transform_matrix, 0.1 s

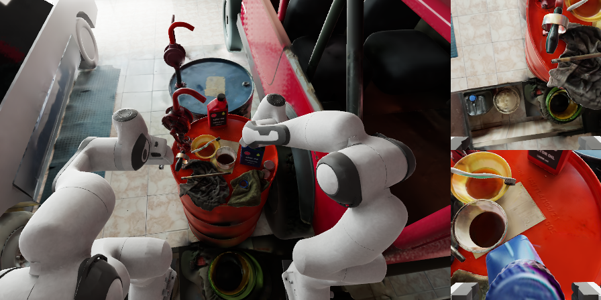R 546 -106 213, 16 16 -97, 73 -68 0, 66. L 330 314 297, -1 0 -100, 1 -100 0, 78. Camera -144 34 1101, 57 -1 -82, 1 -100 2
right matrix: 0.665 0.731 0.156 0.546 0.712 -0.683 0.163 -0.106 0.226 0.003 -0.974 0.213; gripper: 0.066
left matrix: 1.000 0.012 -0.015 0.330 0.012 -1.000 -0.002 0.314 -0.015 0.002 -1.000 0.297; gripper: 0.078

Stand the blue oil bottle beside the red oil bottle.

right matrix: 0.665 0.731 0.156 0.546 0.712 -0.683 0.163 -0.106 0.225 0.003 -0.974 0.213; gripper: 0.026
